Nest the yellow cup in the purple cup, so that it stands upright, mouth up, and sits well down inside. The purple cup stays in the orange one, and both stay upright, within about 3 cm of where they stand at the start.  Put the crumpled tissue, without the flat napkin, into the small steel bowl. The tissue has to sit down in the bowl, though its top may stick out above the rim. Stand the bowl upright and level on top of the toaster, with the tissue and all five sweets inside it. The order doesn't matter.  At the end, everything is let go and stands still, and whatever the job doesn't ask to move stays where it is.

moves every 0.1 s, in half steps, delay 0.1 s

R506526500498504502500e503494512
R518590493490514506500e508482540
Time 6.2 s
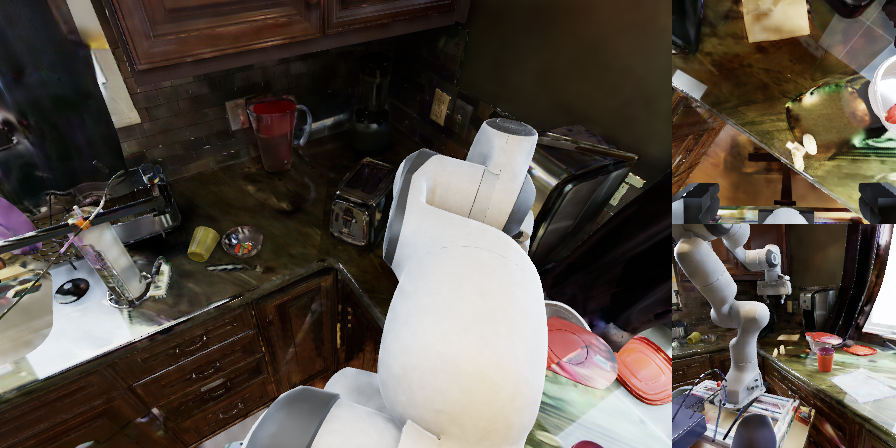C545 R561640364499600499591501458078e511573257

R529678475483526511500e520466579
R531758442473538517500e536452620
R521716447477532515500e535458606
R506720424473534517500e548460616
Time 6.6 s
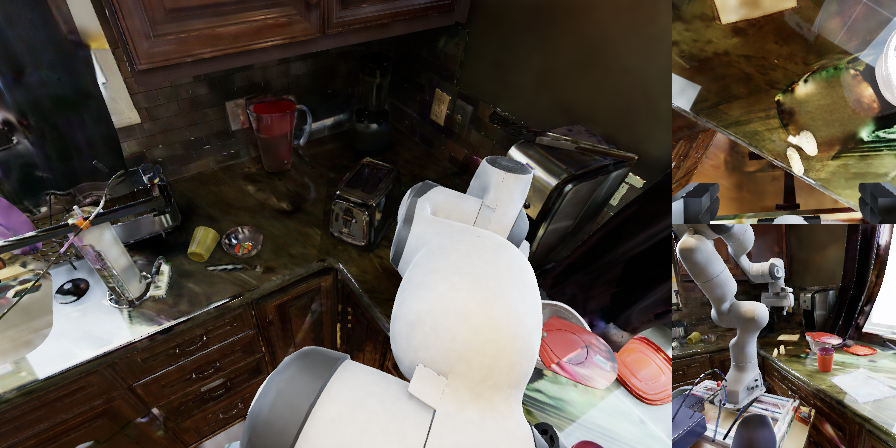C545 R565661360495600493586501449078e512570264

R492690416477536517500e551470608
R484654423481532515500e544478590
R485600447488522511500e531486561
R491552474494514506500
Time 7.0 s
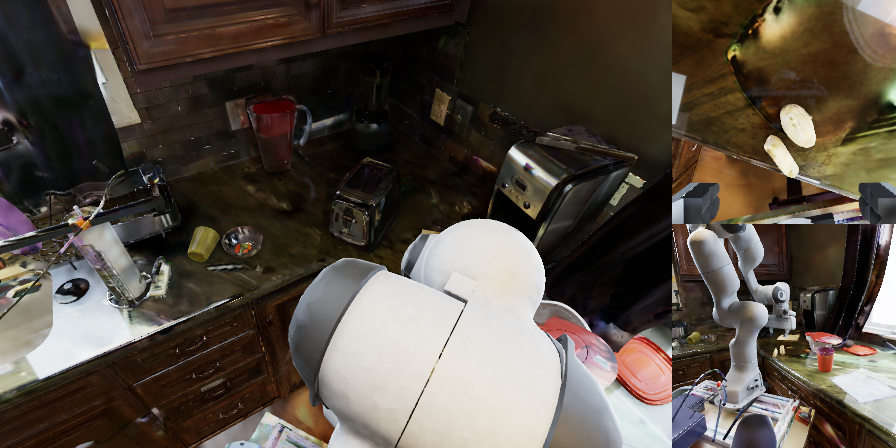C545 R565688348487598483577499437078e518565278

R494518494498508504500
R496506500500506502500
R496506500
R496506500
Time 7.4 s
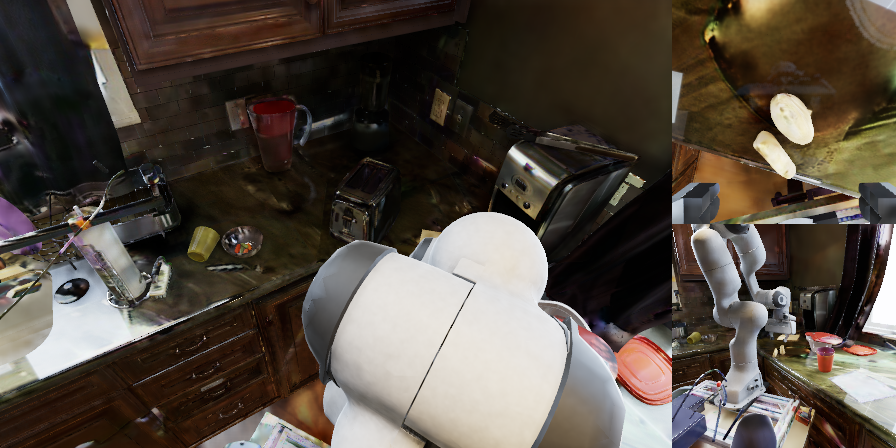C545 R564692345485597481576499435078e520565281

R496506500
R498506500
R498506500
R498506498
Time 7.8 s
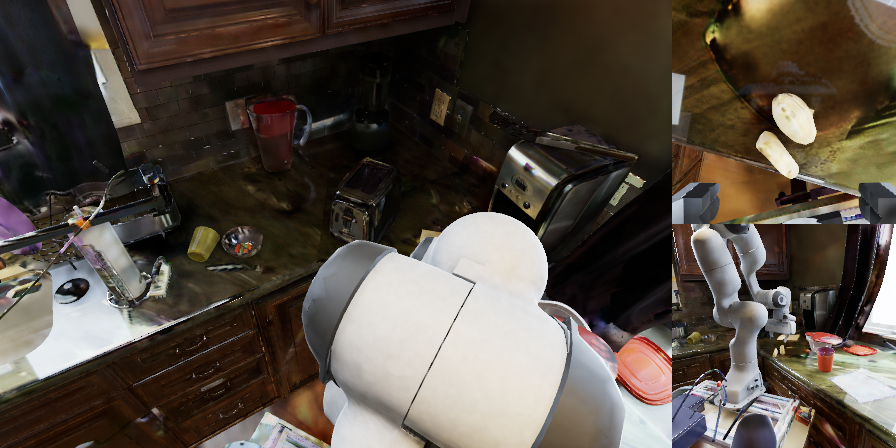C545 R564692346484597482574500433078e520565281

R498506498
R498504498
hold
hold
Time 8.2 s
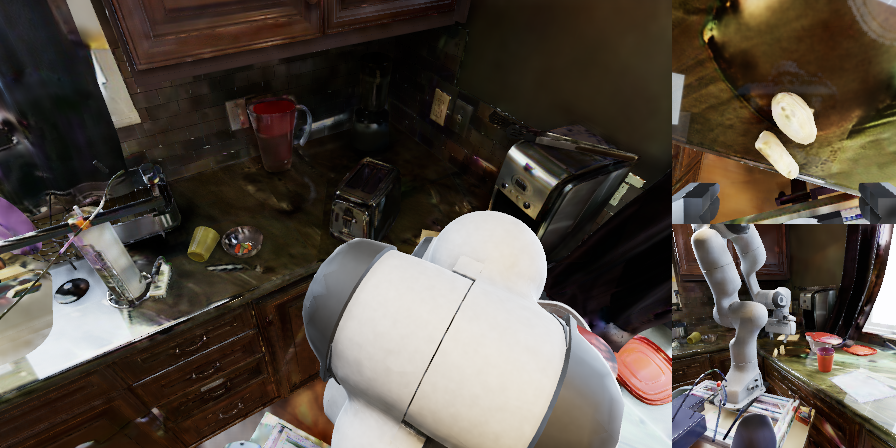C545 R564693346484597482574500433078e520565282

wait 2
R506522510500496500500
R511542517500492500500
R509542516500492500500
R504550508498492502500
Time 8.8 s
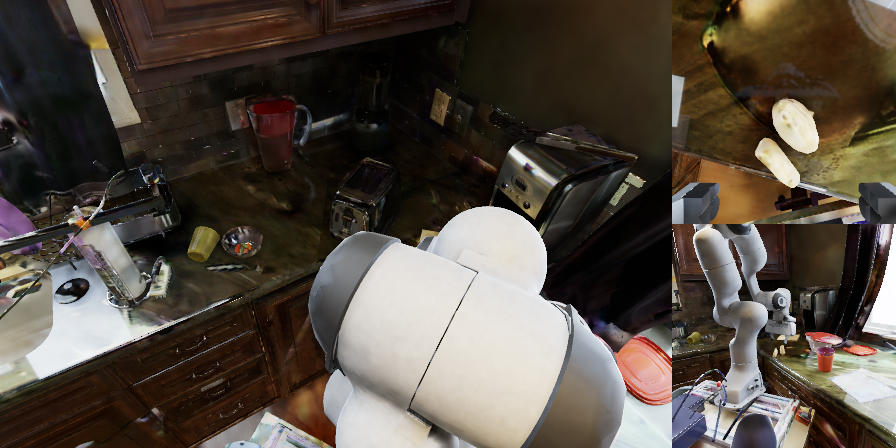C545 R565694347485597483574500433078e521564283

R502548502498492504500
R500542502498492504500
R500532502500492502500
R498526502500494502500
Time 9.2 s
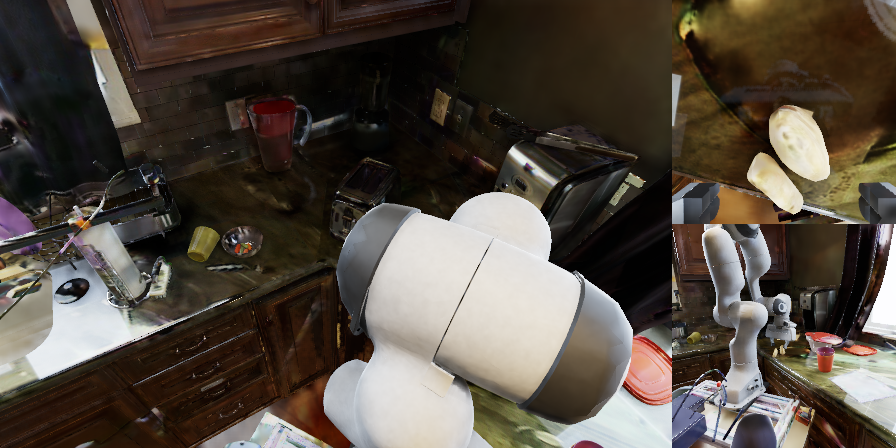C545 R565701347485597482575499434078e527564292

R498522500500494502500
R498518500500494502500
R496518500502494502500
R496518498502494502500
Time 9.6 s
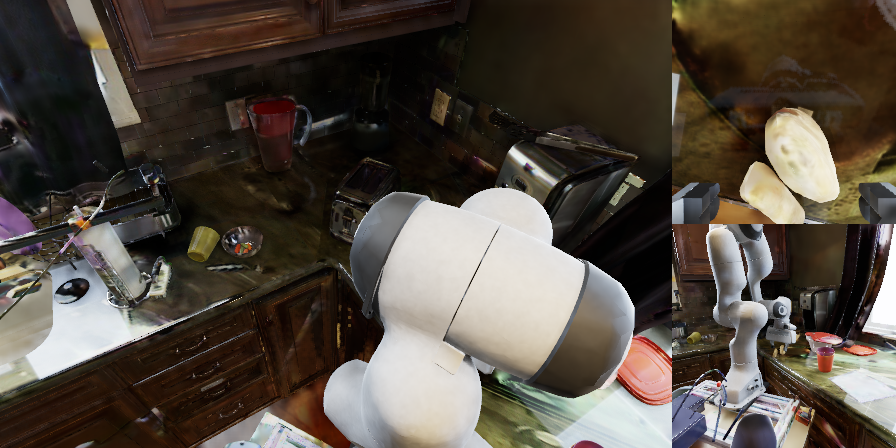C545 R565705346485597481575499434078e530564296

R496520498502494502500
R496514498502494502500
R496508500502494502495
R498504502502492502495
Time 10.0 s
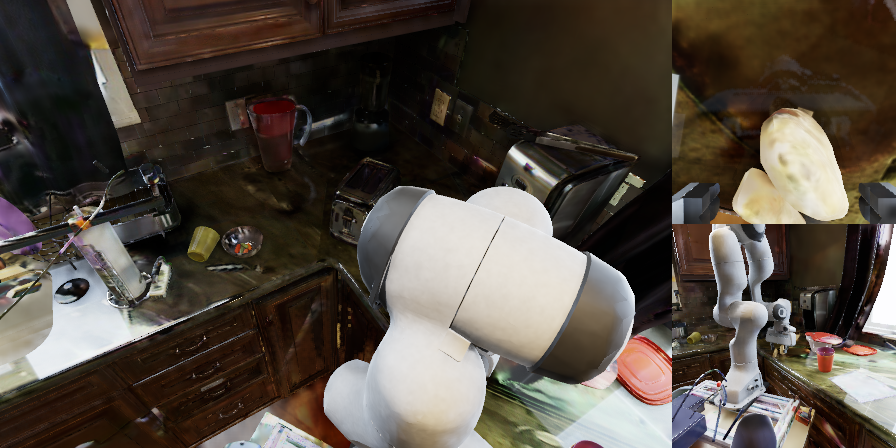C545 R564708346485597481575499434075e532564299

R498500504502492502495
R498500504502494502495
R498498502502494502495
R498498502500494502495
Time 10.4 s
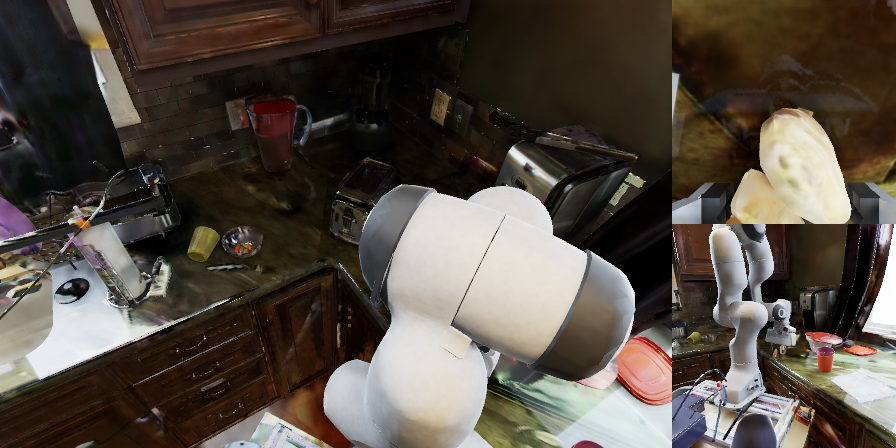C545 R564709346485597481575499434063e532565299

R498498502500496502495
R498498502500498502495
R500498502500500502495
R502498500500500500495
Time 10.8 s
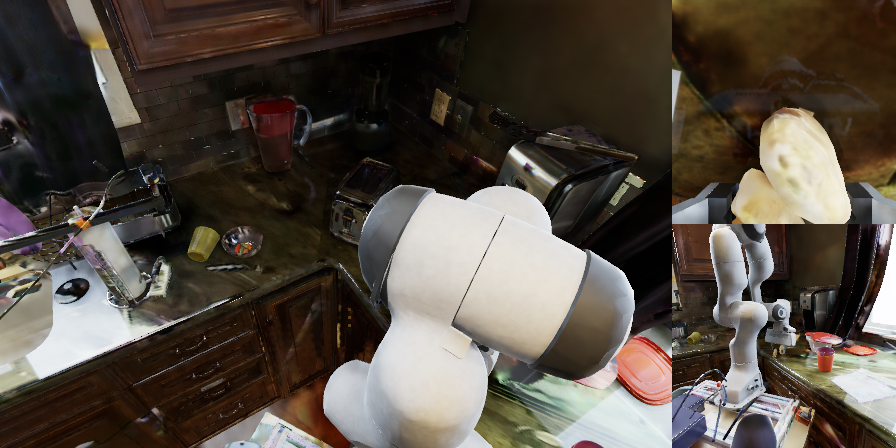C545 R564709346485597481577500436056e532565299

R502498500500500500495
R502498500500500500495
R502498500500500500495
R502498500500500500495
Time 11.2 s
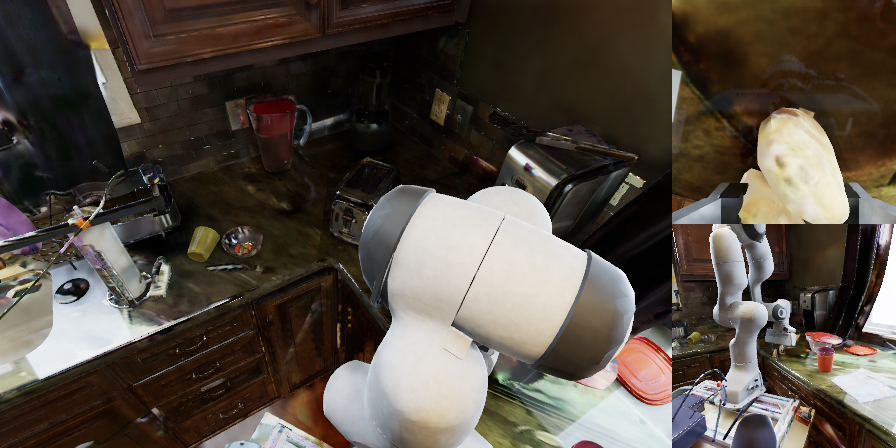C545 R564709346484597482577500436045e532565299

R502498500500500500495
R500498500500500500509
R500498500
hold
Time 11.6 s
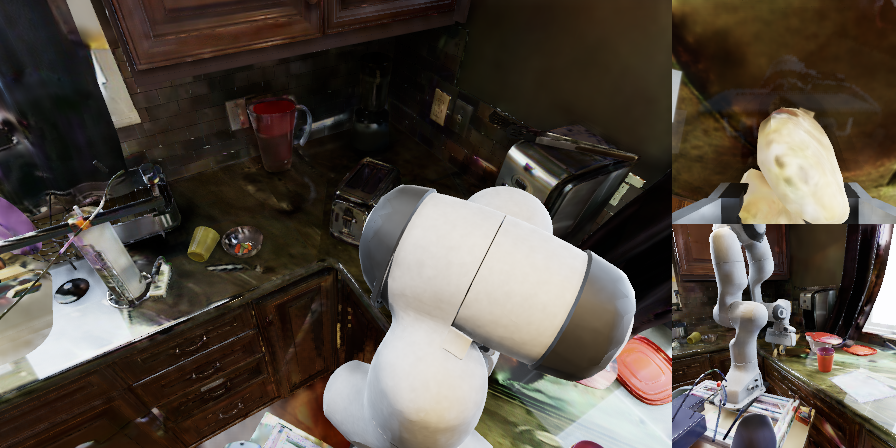C545 R564709346484597482577500436045e532565299

hold
hold
R498468502
R498438502
R485404513500484500500
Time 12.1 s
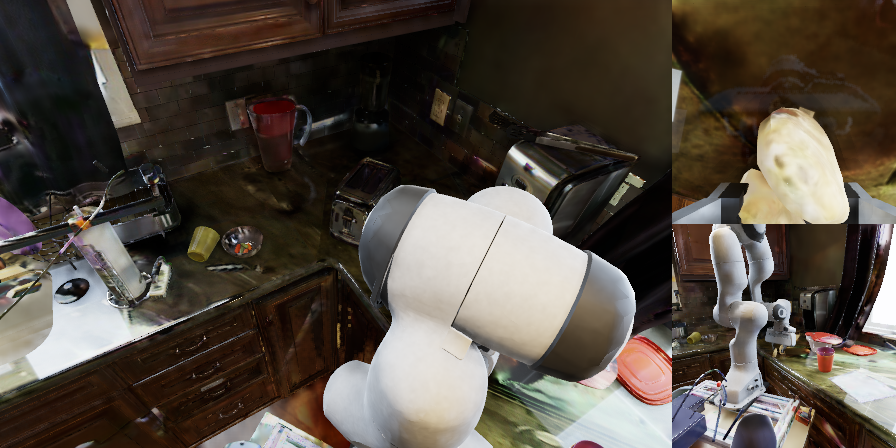C545 R564708346484597481577500436045e531564297

R473376521502468498500
R459362526504456496500
R453360526504448494500
R451364524504446492500
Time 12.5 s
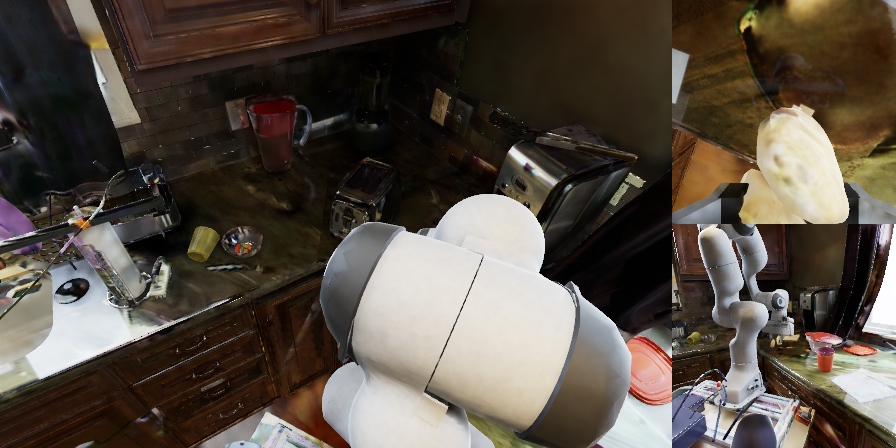C545 R561695350483596479584502445045e524564287

R455368522502446492500
R459372520502446490500
R463376522500446490500
R469388520500450490500
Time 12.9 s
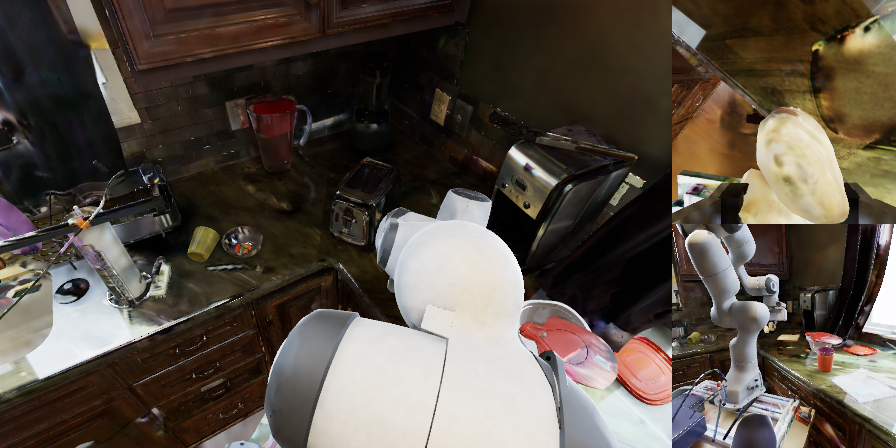C545 R552675355489597477596504471045e516567270

R475398517500456490500
R490434508498470490500
R504464500498484490500
R514488491496494490500
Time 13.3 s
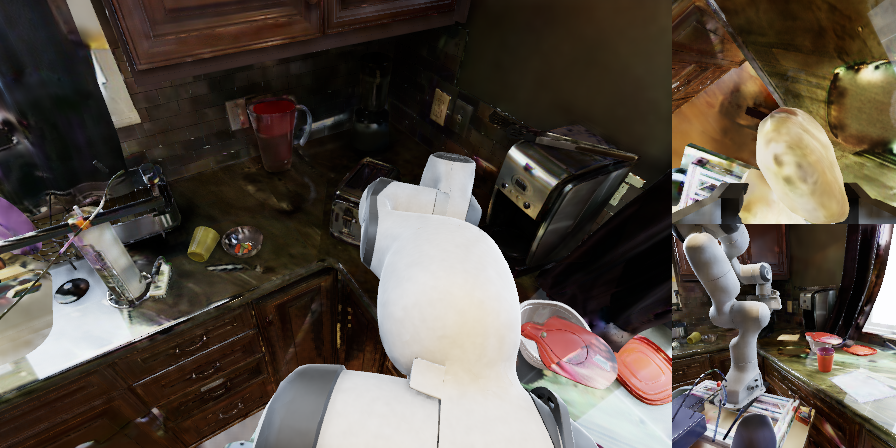C545 R545658360494597477600505495045e515570262

R517498489495498488500
R517500487495498488500
R516500489495498488500
R512500491498500492500
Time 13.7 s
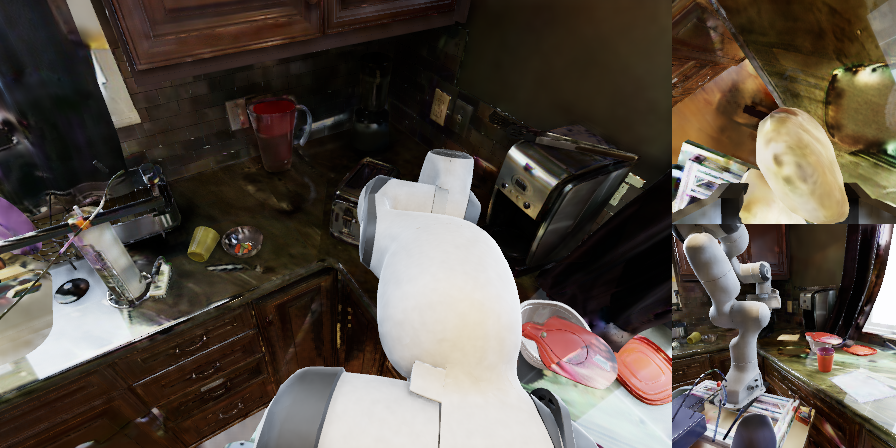C545 R545657360496597477600504497045e515570262

R508500494500502494500
R506500494
R504500496
R502500496
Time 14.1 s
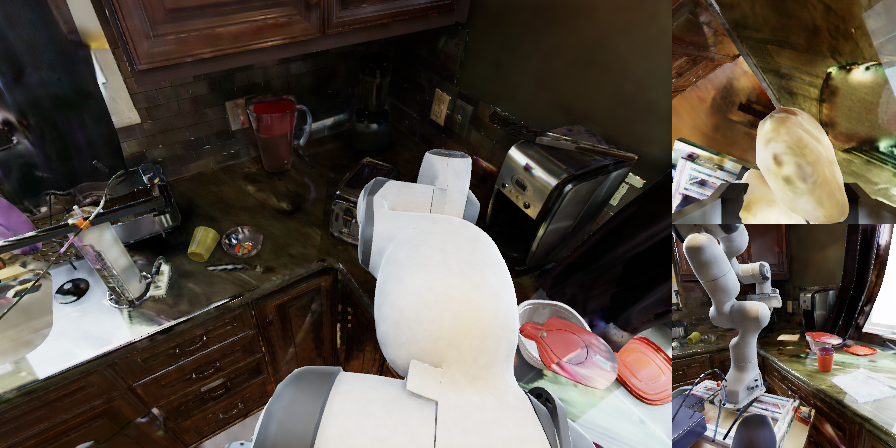C545 R547657359499597476600501498044e514570262

hold
hold
hold
hold
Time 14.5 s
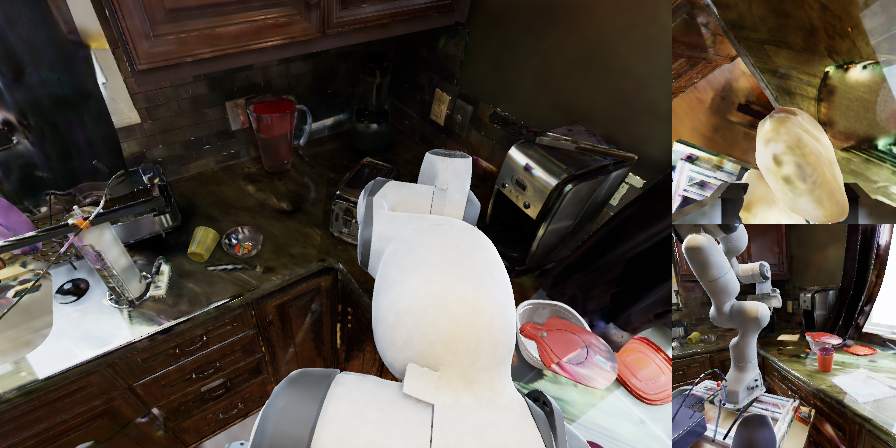C545 R547657359499597476600500497044e514570262

hold
hold
hold
hold
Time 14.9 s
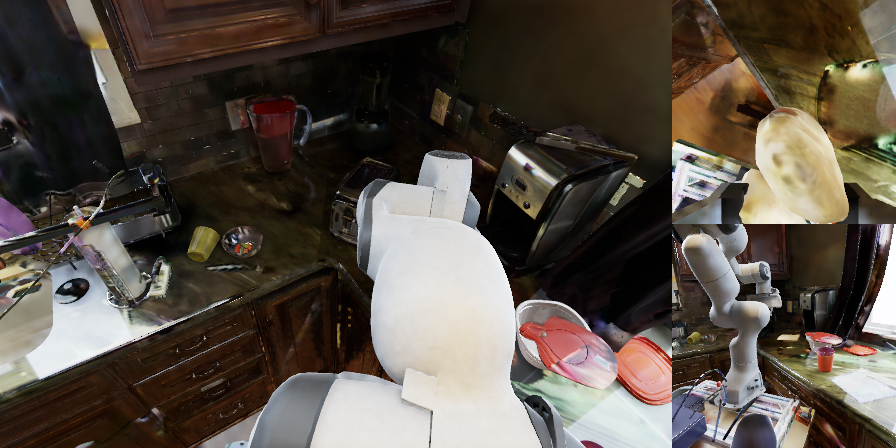C545 R547657358499597476600500497044e513570261

R498500508500496500500e504496508
R497496524498486496500e509490524
R494492550496468494500e518482545
R488486587496448490500e530472577
R476486627492428490500e542462614
R458492664486412491500e550456656
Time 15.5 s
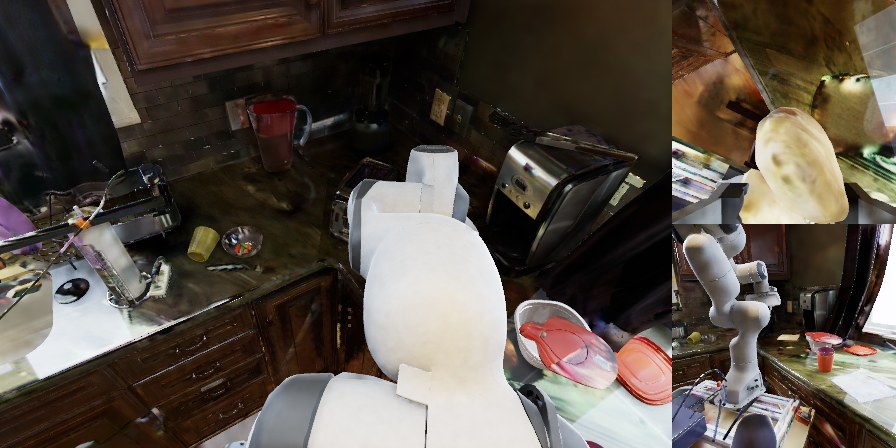C545 R546655362509597477599493512044e514570264

R431506698482398493500e553456694
R401524721478386495500e551466722
R367542737476378497500e544484742
R396544679478412501500e531494695
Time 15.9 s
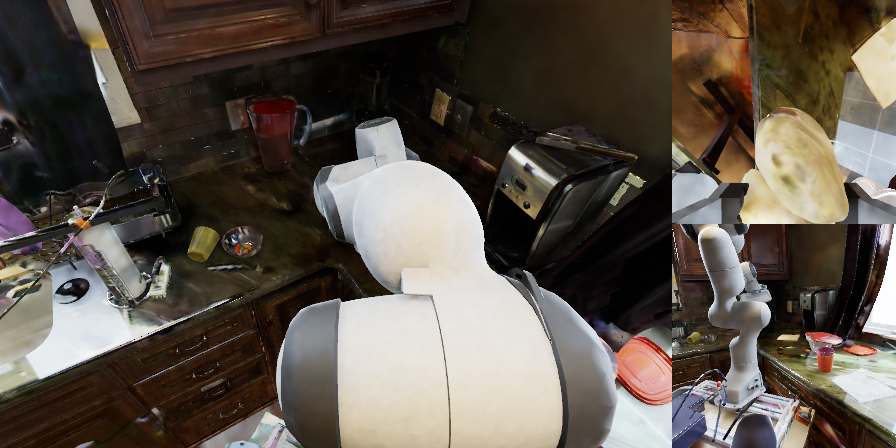C545 R536652386529594483579486560044e518565280

R370556676478410503500e522514697
R342564678478396503500e510532700
R293574688478380505500e496552710
R333564642482412507500e494548668
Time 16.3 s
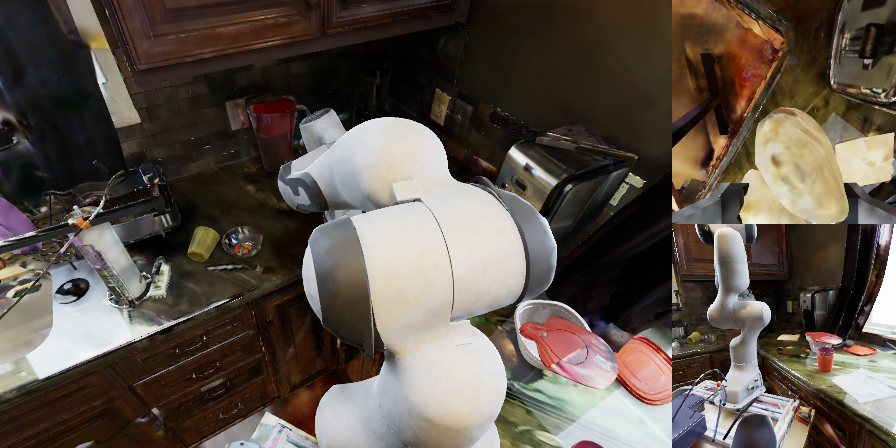C545 R514658410538592493538491592044e521566305

R310580633480412509500e486564673
R300588626481406511500e478582671
R267598619483396513500e466598674
R324582589484426511500e472584635
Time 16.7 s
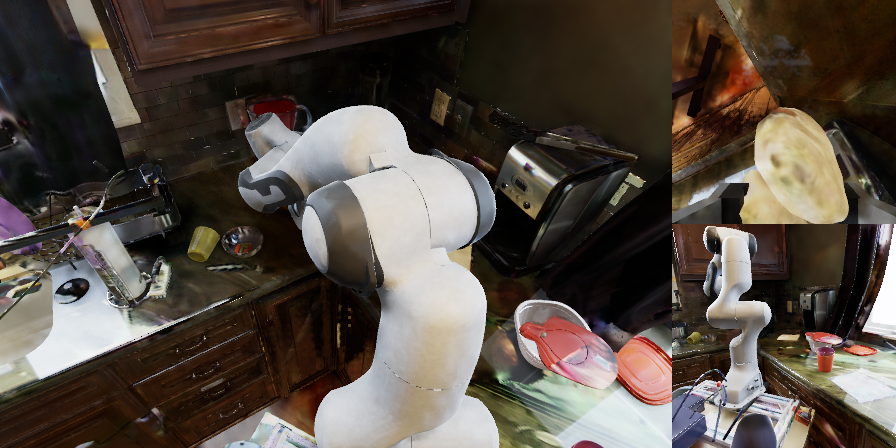C545 R484666427536593507489497599044e518572325

R323588575485432513500e466594628
R331586566487432513500e464598618
R325584560489430515500e459604610
R334582548489438515500e459604600
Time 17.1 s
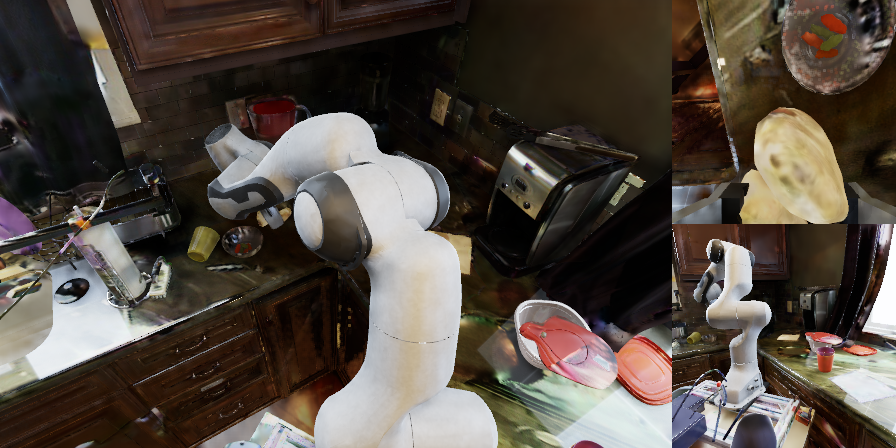C545 R456675434528595515452500588044e513582340

R366576540491450512500e462594584
R412564534490466508500e473578563
R453548532492480506500e484556547
R481534529494488504500
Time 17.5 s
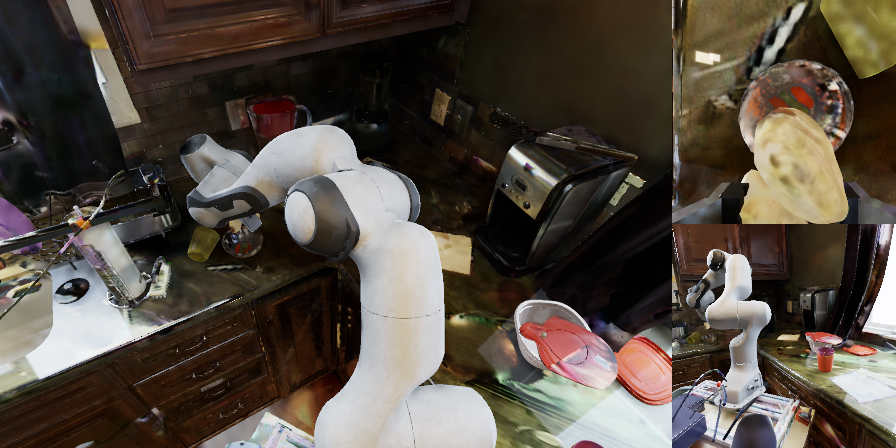C545 R436682436519596518433499574044e508591349

R493526524496494502500
R495524520496494502500
R497526518496496500500
R497528516496496500500
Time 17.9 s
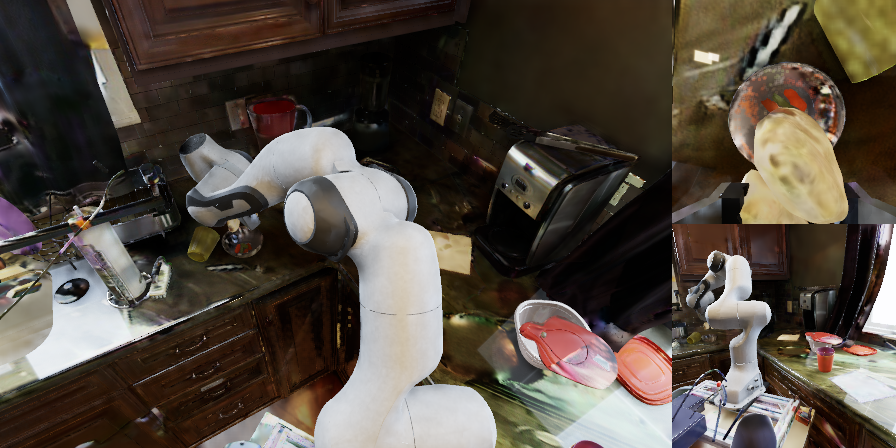C545 R435683438518597519431499573044e508593350

R497528514
R497522512
R496514508
R498504504
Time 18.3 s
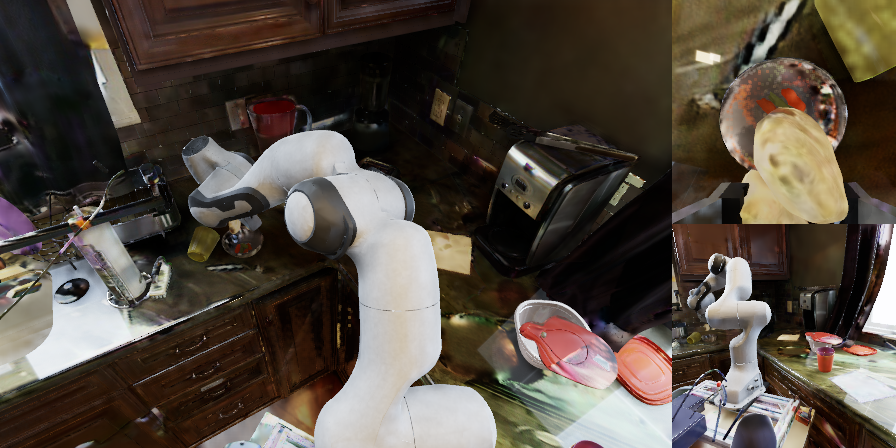C545 R435686440517597517430500571044e508596353

R498496500
R500492496
R500492496
R504494496
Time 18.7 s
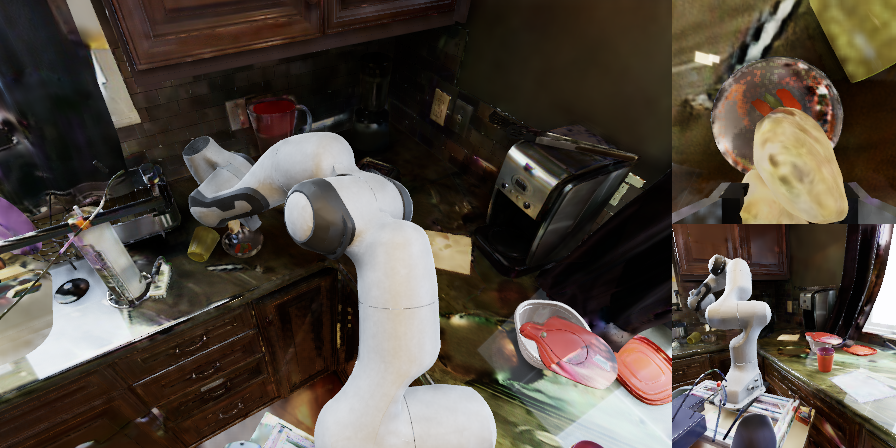C545 R434687440517597517430500571044e507597353

R506496496
R508496498
R508496496
R506494496
R504494496
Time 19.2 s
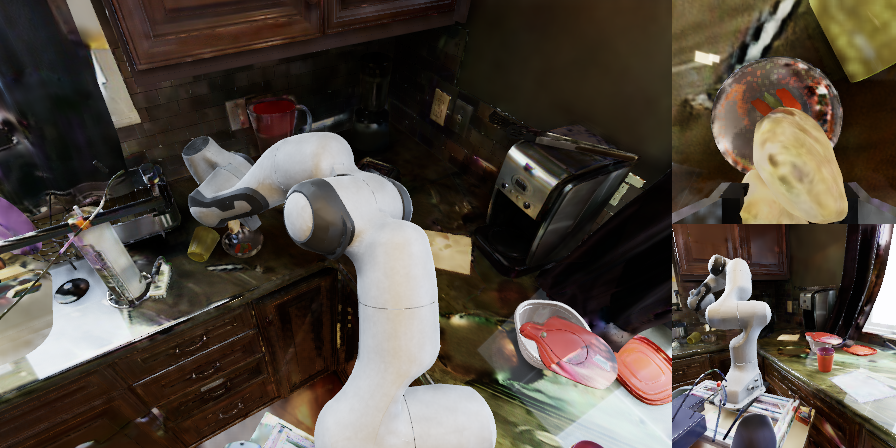C545 R434687440517597517430500571044e507597353

R504496494
R502498494
R502502496
R502504496
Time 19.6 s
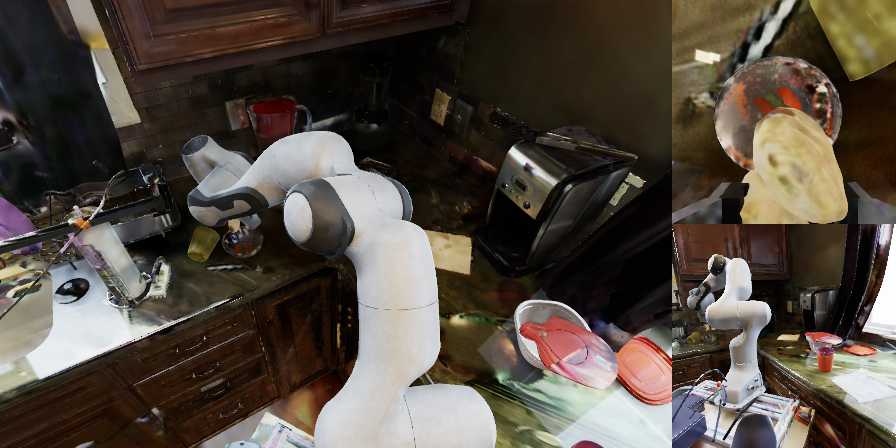C545 R435686440518597517430500571044e507596353

R502504496
R502502496
hold
hold
hold
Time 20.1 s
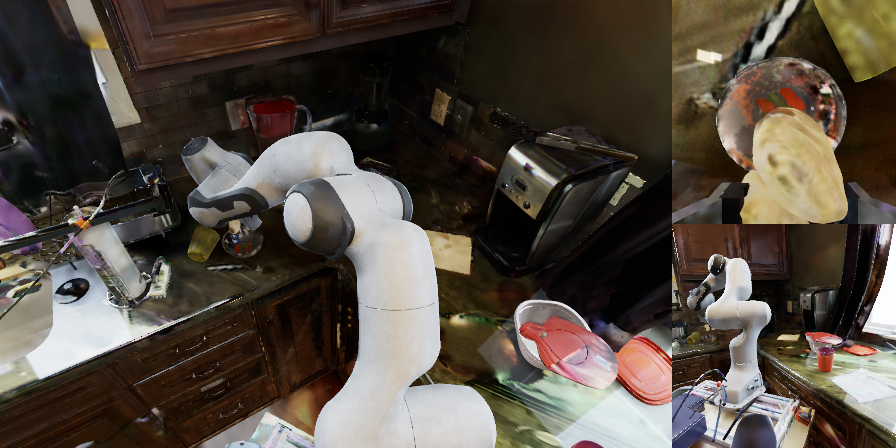C545 R435686440518597517430501571044e507596353

hold
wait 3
R490524490
R479542481
R479544483
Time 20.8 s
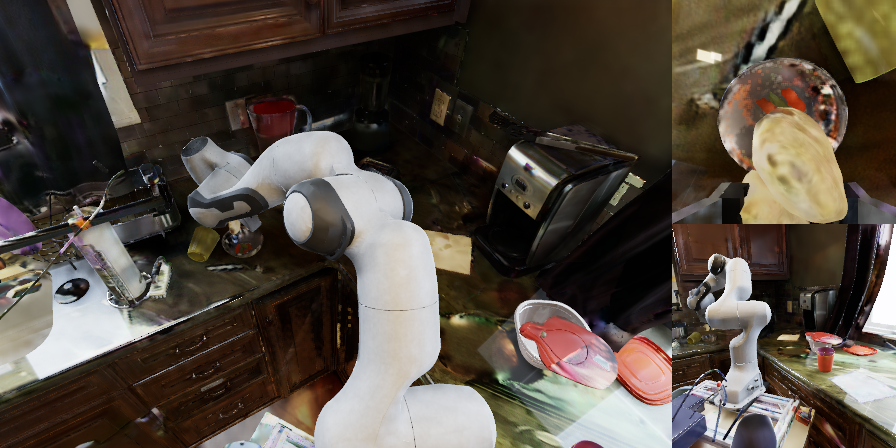C545 R435687439518597517430501571044e507596353

R479552489
R482552497
R484552505
R486548507
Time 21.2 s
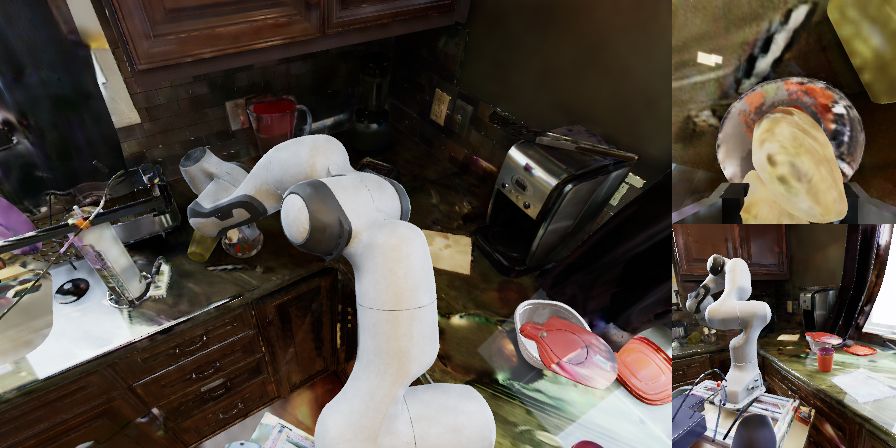C545 R433692436518597516430501571044e506597353

R486542509
R486538511
R486534511
R486534511
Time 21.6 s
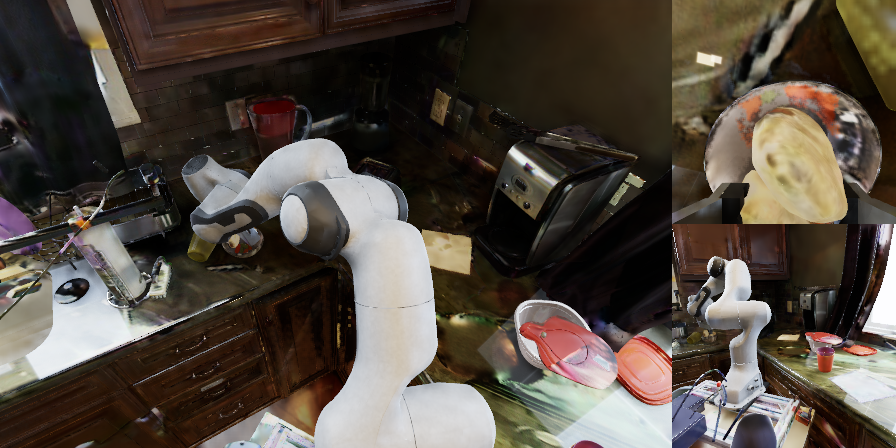C545 R433697435518597516430501571044e506598354

R486534511
R486534511
R486528511
R486522511
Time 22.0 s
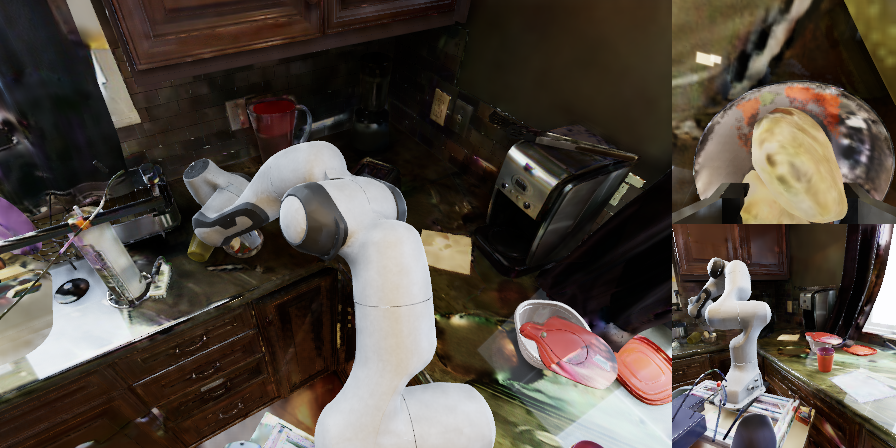C545 R433700435518597516430501571044e505600355

R486518511
R486516511
R488514511
R490510510
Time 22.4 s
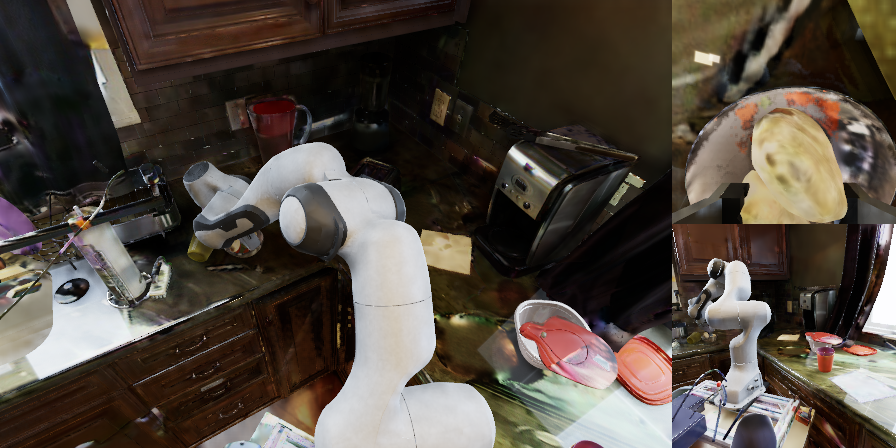C545 R433701435518597517430501571044e505601355

R494506510
R496502508
R498498504
hold
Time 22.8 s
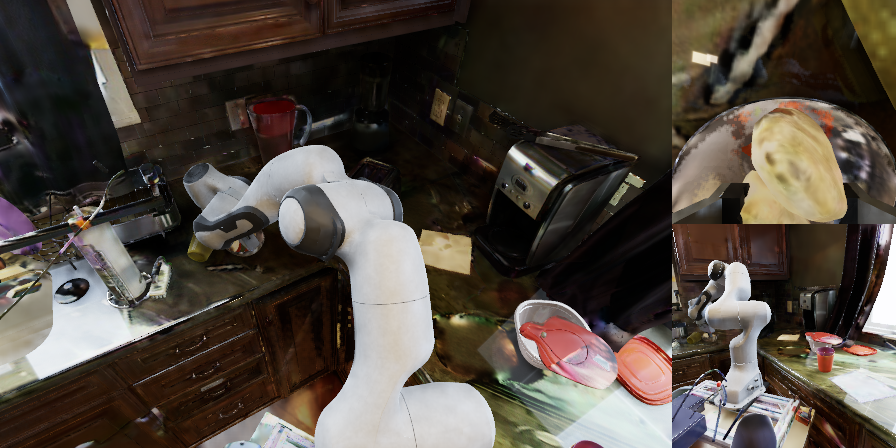C545 R432703437517597517430500571044e504602356

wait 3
R502498498
R502498498
R504498498
R504498498
R504498498
R504498498498500500518
R502498498498500500518
R502498498498498500509
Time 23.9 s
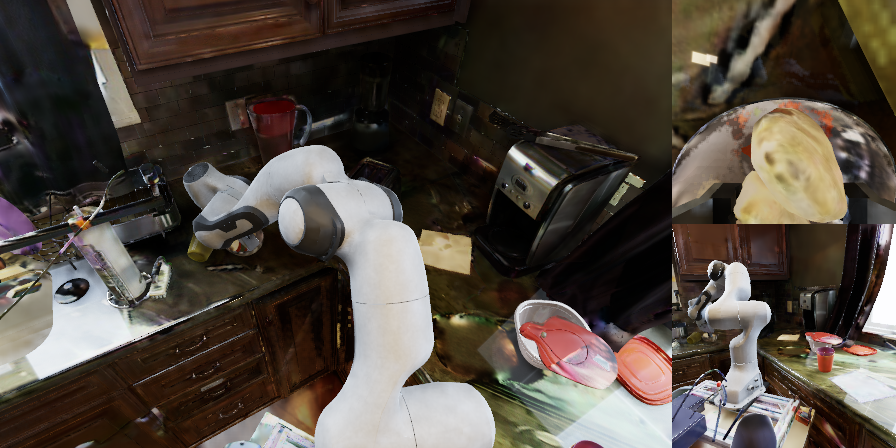C545 R432703437517597517430500571052e504603357

hold
hold
hold
hold
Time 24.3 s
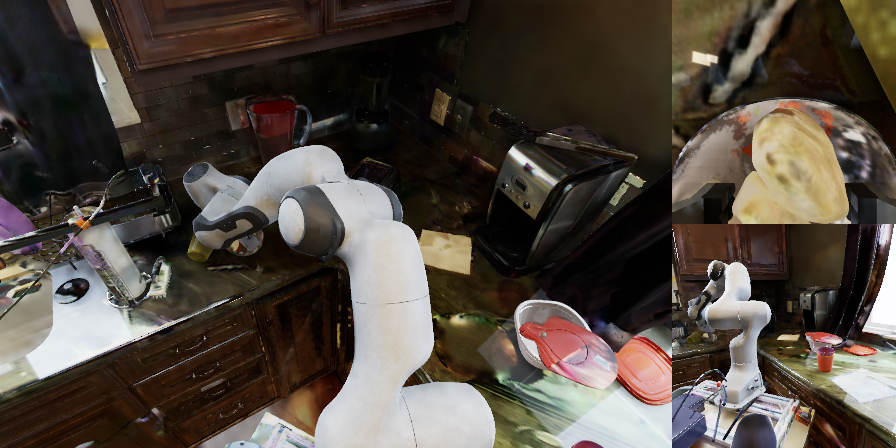C545 R432703437518597517430500571060e504603357

hold
R500468498
R500440498
R513426487501500512494
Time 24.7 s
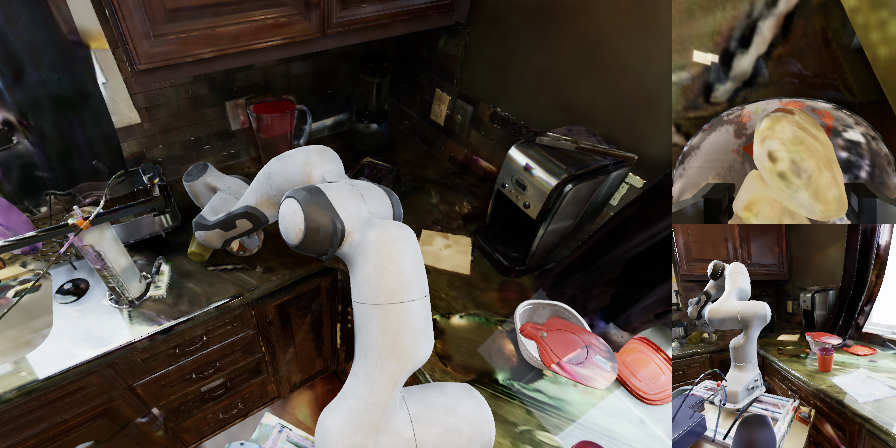C545 R432702437518597517429500571060e505602356

R525424473503500522494
R544446452506498536489
R557472437506496542489
R557492437504498534489
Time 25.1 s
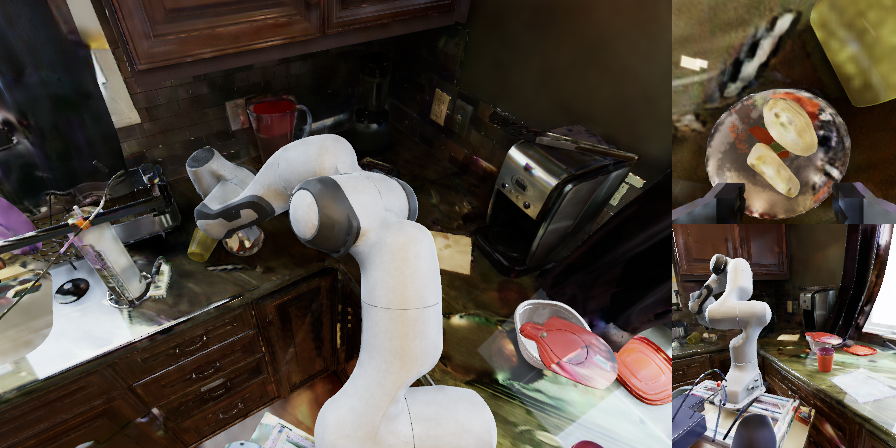C545 R432692437509598520429493570049e509596353

R555500437503498528493
R541500442503500526492
R531496446503498526500
R528494453501500524500
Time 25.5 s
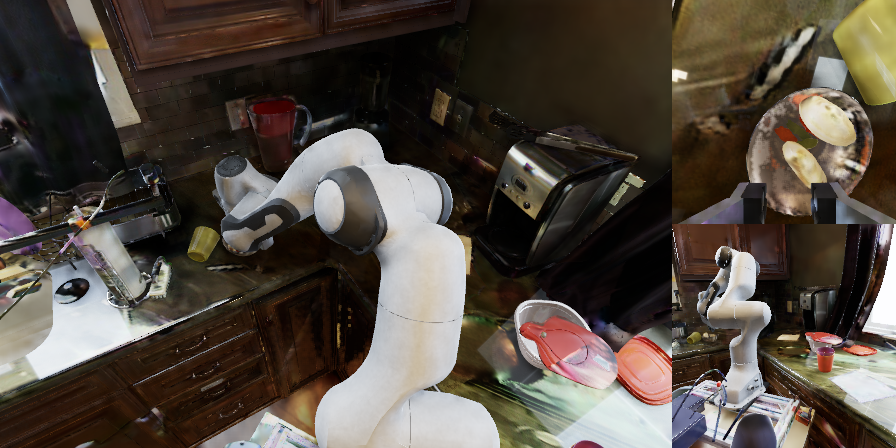C545 R439691431492597524430477568026e520588348

R524494461501500518500
R520494467501500516500
R519494471501500514500
R517494471501500516500
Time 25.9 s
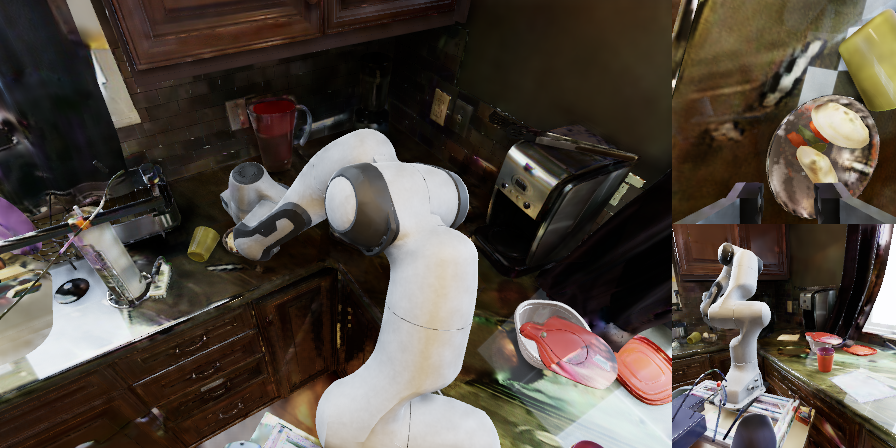C545 R442691427483596525431471567028e524585345

R519494471501502516500
R521494471501502516500
R517496475501502512500
R513496479500502508500
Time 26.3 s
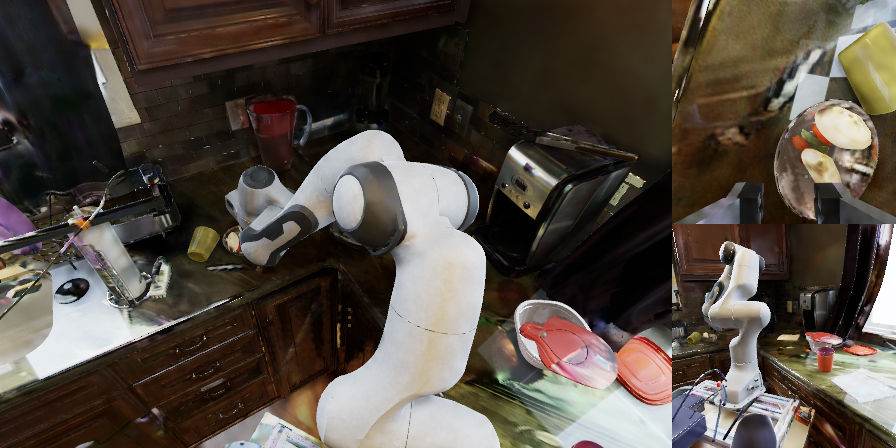C545 R444690425477594525433466566028e526584344

R509494484
R505494486
R503494486
R505494488
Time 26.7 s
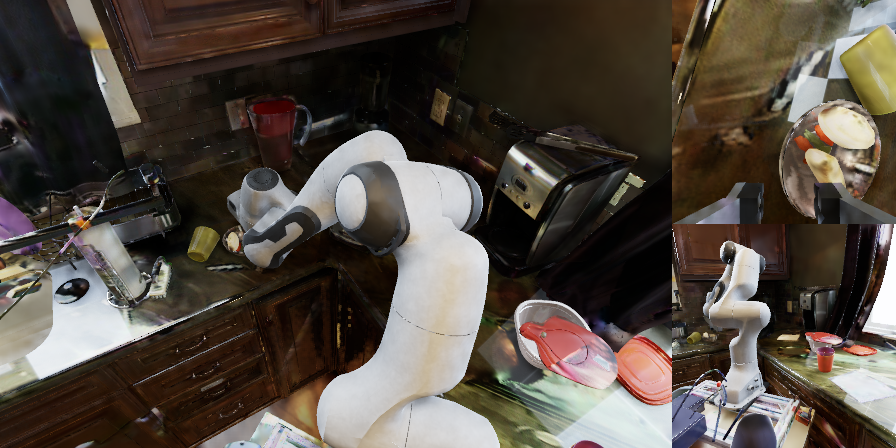C545 R445690424476594525433465566028e527584344

R505496488
R506496492
R504498496
hold
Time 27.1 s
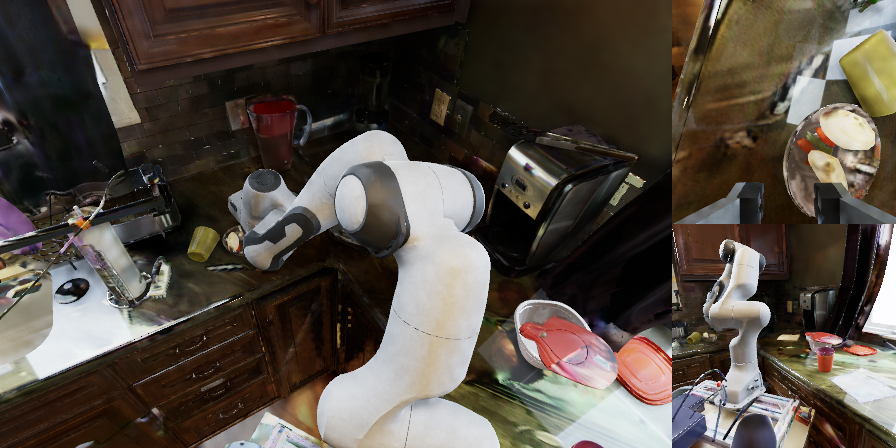C545 R445690423475593525434464567028e527582342

hold
hold
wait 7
R500508508500490500500
R503514516500480500500
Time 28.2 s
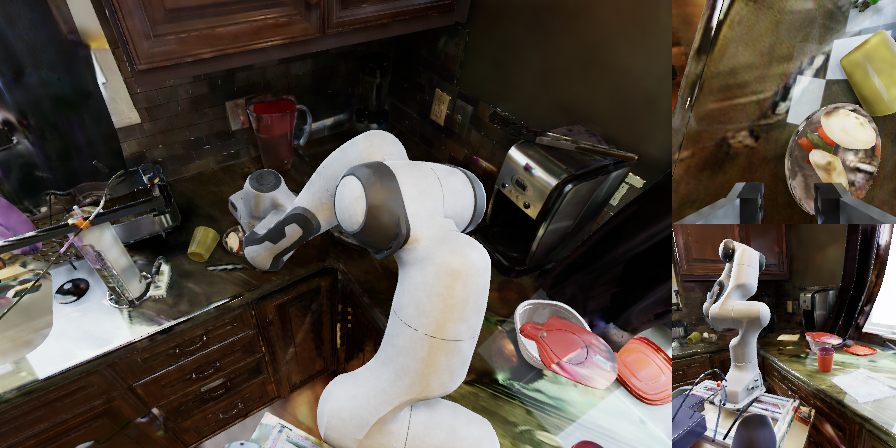C545 R446690422475593526435464567028e527582342

R505524526498468502500
R506536536496460502500
R502542538496460502500
R498542538494462502500
